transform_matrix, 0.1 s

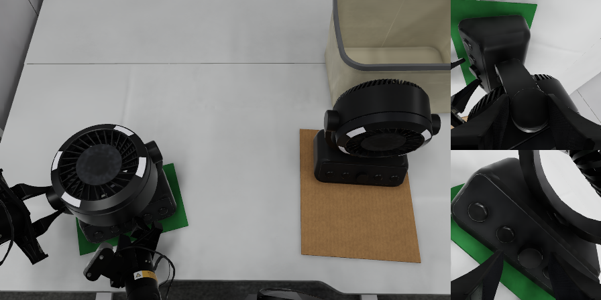R 220 218 45, 82 34 -47, 57 -59 57, 48. L 233 335 182, 60 -36 -71, 78 47 41, 39. Camera 0 3 854, 45 2 -89, 2 -100 -2
right matrix: 0.080 0.572 0.816 0.220 0.736 -0.586 0.339 0.218 0.673 0.573 -0.468 0.045; gripper: 0.048
left matrix: -0.188 0.778 0.600 0.233 0.803 0.473 -0.363 0.335 -0.566 0.413 -0.713 0.182; gripper: 0.039

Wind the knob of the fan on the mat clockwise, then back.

right matrix: -0.005 0.562 0.827 0.226 0.818 -0.474 0.327 0.215 0.576 0.678 -0.457 0.046
left matrix: -0.188 0.778 0.599 0.233 0.803 0.473 -0.363 0.335 -0.566 0.412 -0.714 0.182; gripper: 0.020
